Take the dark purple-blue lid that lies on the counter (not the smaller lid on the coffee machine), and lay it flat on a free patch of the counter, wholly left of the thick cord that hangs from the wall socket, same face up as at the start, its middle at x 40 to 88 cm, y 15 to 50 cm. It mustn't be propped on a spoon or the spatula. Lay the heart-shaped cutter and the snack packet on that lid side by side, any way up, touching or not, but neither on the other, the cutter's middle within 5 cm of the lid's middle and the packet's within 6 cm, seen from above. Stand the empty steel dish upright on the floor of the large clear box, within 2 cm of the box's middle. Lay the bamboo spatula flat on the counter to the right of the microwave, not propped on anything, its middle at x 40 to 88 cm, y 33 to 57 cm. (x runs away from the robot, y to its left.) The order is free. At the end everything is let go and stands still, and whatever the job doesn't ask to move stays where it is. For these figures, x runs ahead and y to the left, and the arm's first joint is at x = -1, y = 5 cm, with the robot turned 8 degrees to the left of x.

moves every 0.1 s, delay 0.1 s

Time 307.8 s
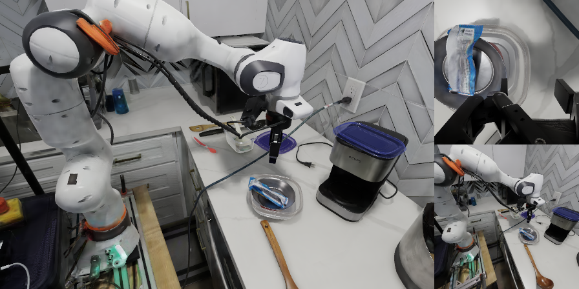C536 R545615390500600500528500596056e431521367

R486509469500512499500
R488509473500511498500
R490509477500510498500
R491509477500510498500
R492509479500509498500
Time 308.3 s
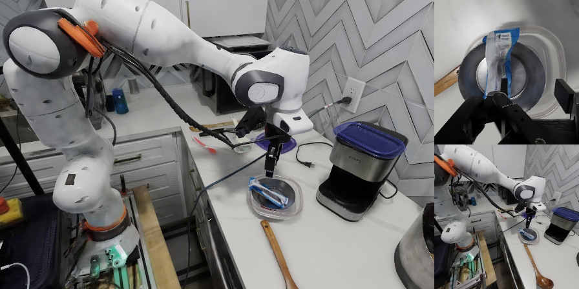C536 R541618377498600500542501591056e428520365

R493508482500508498500
R494507485500507498500
R494506488500507497500
R495505489500506497500
R495505490500506497500
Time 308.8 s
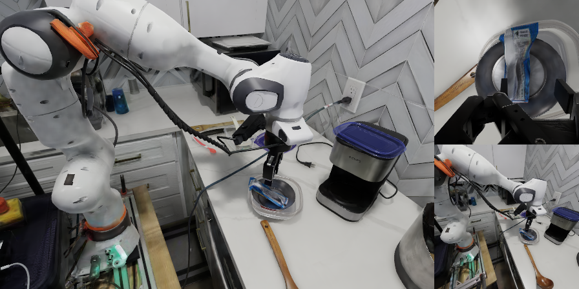C536 R540620371498600500548501588056e427520364

R494505489500505498500
R495505490500505498500
R495504492500504498500
R496503495500504498500
R497503498500503498500
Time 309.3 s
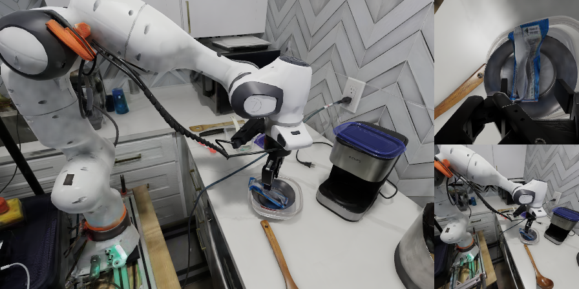C536 R540621368498600500551501586056e426519363

R497502499500503498500
R497502499500502498500
R497502499500502498500
R497502499
R497501500
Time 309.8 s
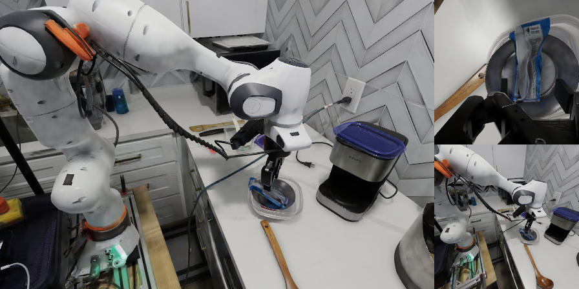C536 R540621368499600501552500585056e426519363

R498501501
hold
hold
hold
hold
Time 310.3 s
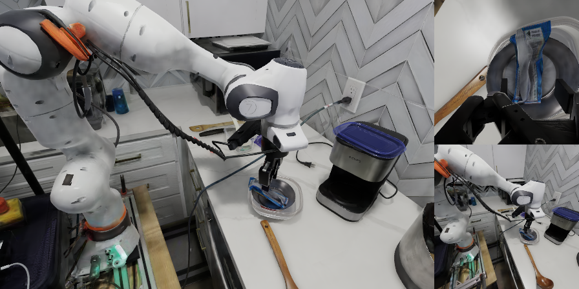C536 R539621368500600501553500585056e424519363

hold
R501509500499502500500
R501516501499503500500
R501521501499504500500
R501519501499503500500
R503518500
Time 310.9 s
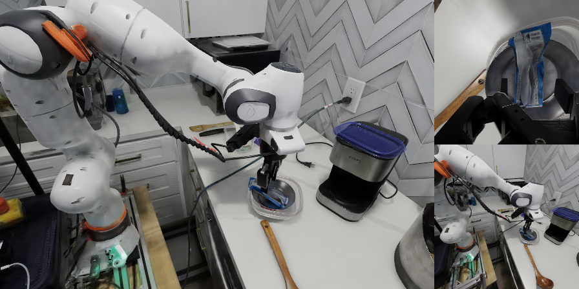C536 R538624369500600501555499583056e424519363

R503516499
R504515499
R504514499
R504514499
R504514499
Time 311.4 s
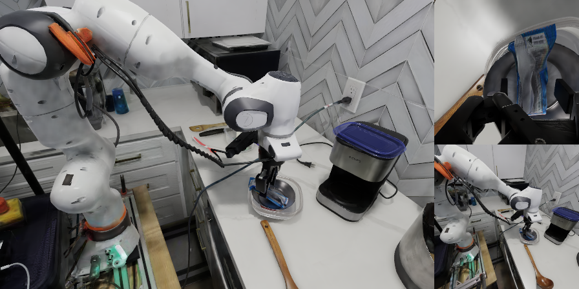C536 R538629369501600500556499583056e426519363

R503513499
R503510499
R503507499
R504505499
R504504500
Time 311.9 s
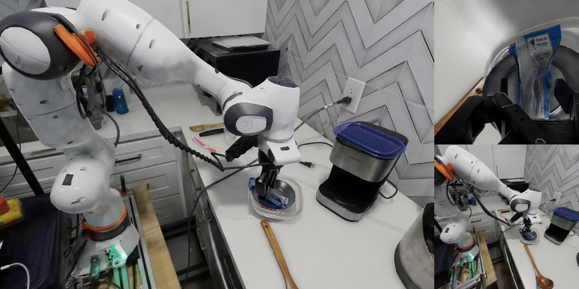C536 R538632369501600500556499583056e427520363

R504504500
R503502500
R503501500
R503499500
R503498500
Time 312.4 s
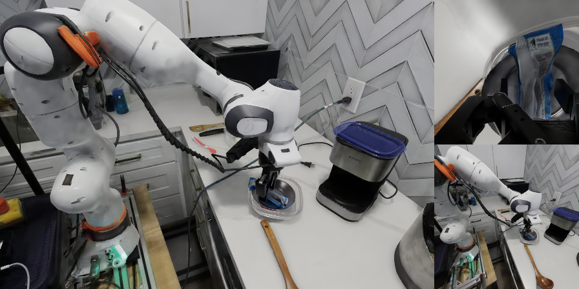C536 R538633368500600500556500583056e428520364

R502498500
hold
hold
hold
hold
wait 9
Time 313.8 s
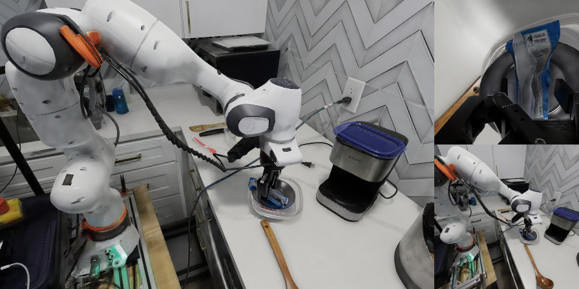C536 R539633369500600500556500583056e429520364

hold
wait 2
R500499499501501500460
R500499499501501500460
R500499500501500500460
R500499500501500500460
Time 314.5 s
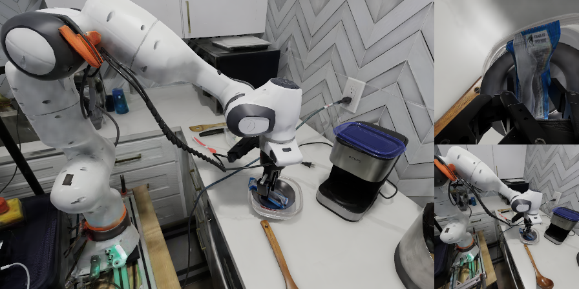C536 R539632368500600500557500582040e429520364

R499500501501500500464
R499500501501500500465
R499490501501500500466
R499480501501500500466
R500473503
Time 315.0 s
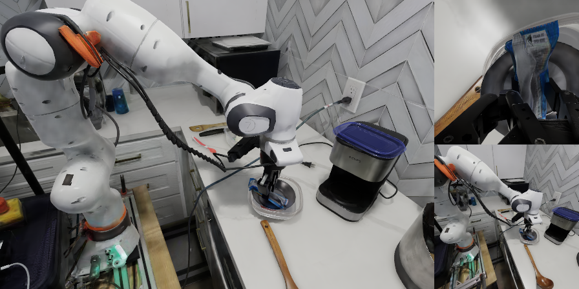C536 R539632368500600500557500582034e428520364

R500468504500499499490
R499471512500497499490
R499475518500494498490
R498484516500495498490
R498491511499496499490
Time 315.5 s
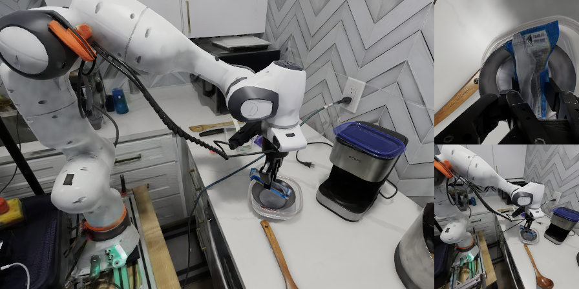C536 R540623371500600500555500584033e426519363

R498496504
R498498500
R499498499
R499498499
R499498499
R499498499
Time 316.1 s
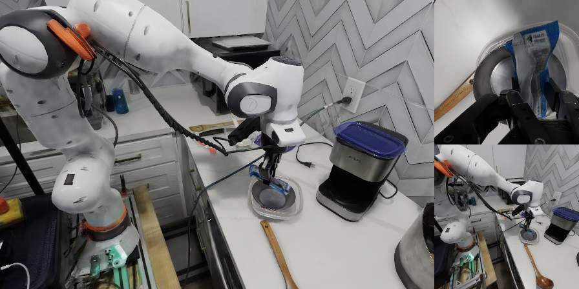C536 R539622373501600500553500585033e425519364

R499498499
R499498499
hold
hold
hold
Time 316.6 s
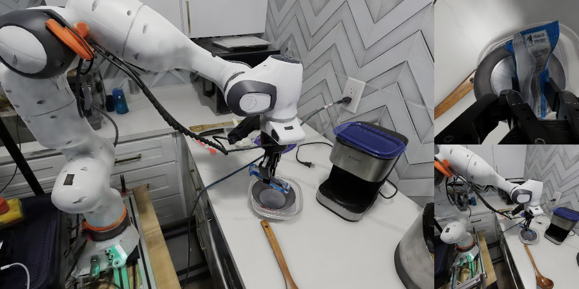C536 R539621373501600499553500585033e424519364

hold
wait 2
R500498511500496499490
R501495522500493498490
R502492535499489497490
R504490543499487496490
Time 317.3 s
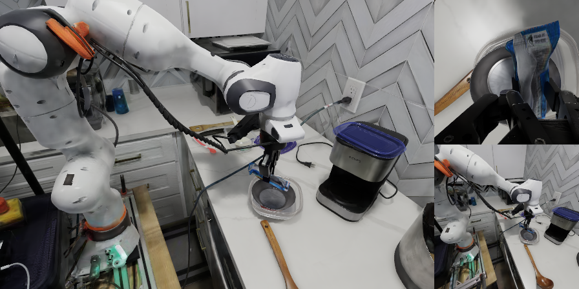C536 R539620376501600499549500587033e424519364

R505489547499486496490
R507489548500485496490
R509491547500485496490
R510492546500485496490
R512493547500485496490
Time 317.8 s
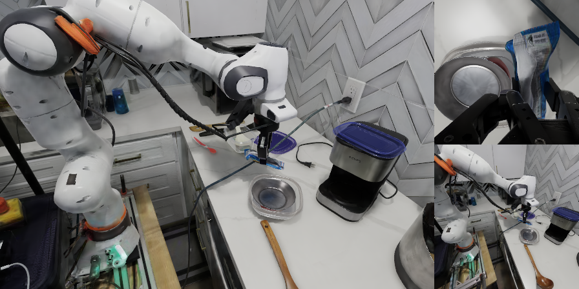C536 R538616393505600498532500595033e423519366

R514495548500485496490
R516497549500485496490
R518499550500485496490
R520501550500485495490
R521502551501484495490
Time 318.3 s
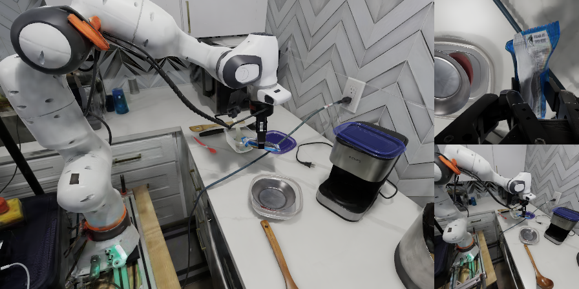C536 R539613410509600499513500599033e424519368

R522504552501484495490
R523505552501485496490
R525507552501485496490
R526508553502485496490
R528511553502485496490
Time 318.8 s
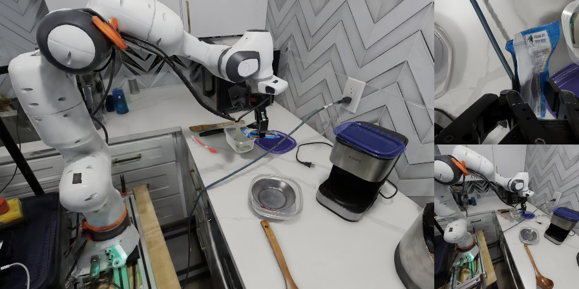C536 R542613427512599501493500600033e429521372

R529512553502485496490
R530515552502486495490
R531516552502486495490
R532519551502486496490
R532521551502487496490
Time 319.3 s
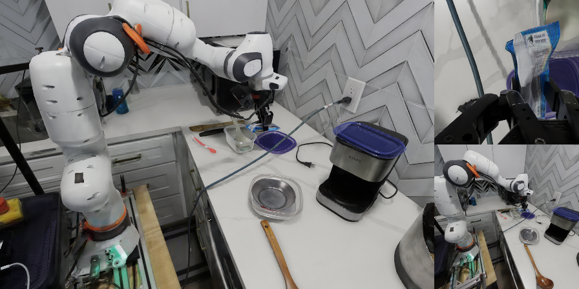C536 R547616443516599504475500597033e438524377

R533523550503487496490
R533525550503487496490
R531529549503487495490
R530531548503487495490
R527535547503487495490
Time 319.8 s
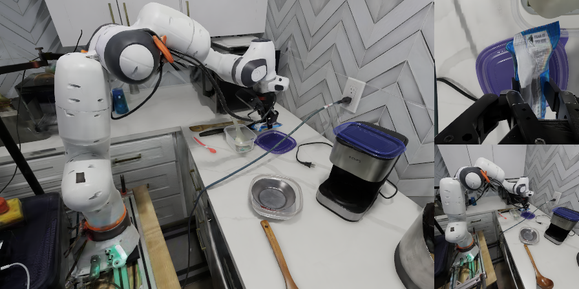C536 R555624459518598509457499590033e449530384

R524536543504488496490
R520529534503491496490
R517527528503492497490
R515524524503494497490
R513522522503495497490
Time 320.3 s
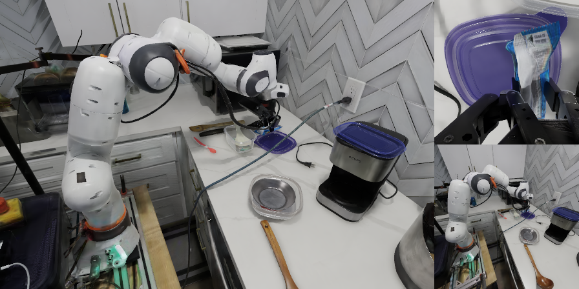C536 R559633467519597513447499585033e456536388

R511519520503496497490
R510518516502497497490
R509517513502498497490
R508517512
R507517511
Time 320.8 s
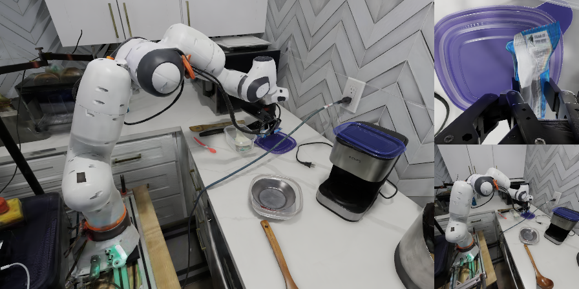C536 R560638470519597515444498583033e459538390

R506517510
R506517510
R506515509
R505512509
R505510508
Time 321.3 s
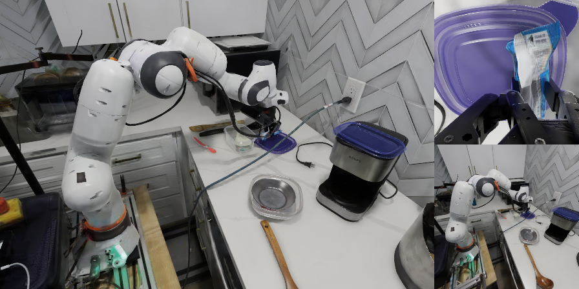C536 R561641471519597515444498583033e460540390

R505508508
R505507508
R505507508
R504507507
R503506504
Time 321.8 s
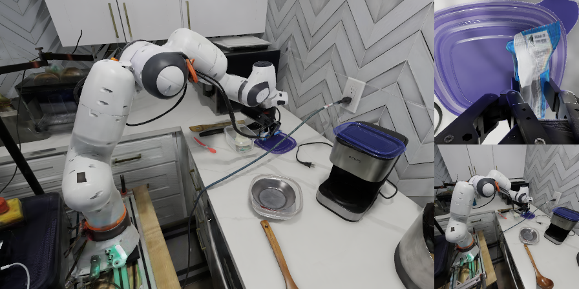C536 R561642472520597516443498582033e460540391

R503503502
R502500500
R502498500
R501497500
hold
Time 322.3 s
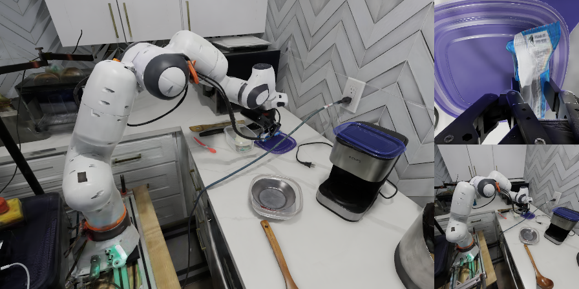C536 R562644473521596517443498582033e461541392

hold
hold
hold
R499500499499501501514
R499500499499501501514
